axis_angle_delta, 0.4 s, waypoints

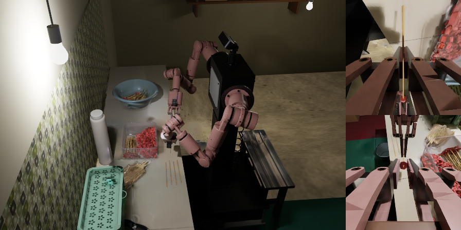R 282 6 166, 16 75 -64, 98 -20 1, 13. L 304 109 87, -13 -63 -77, 98 -21 0, 2. Camera 444 1559 1282, -8 -82 -56, -99 10 0

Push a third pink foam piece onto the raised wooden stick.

right position: 0.1 0.4 -0.3; rotation: -0.90 0.41 0.15 0.6; gripper: 0.8
left gripper: 0.0
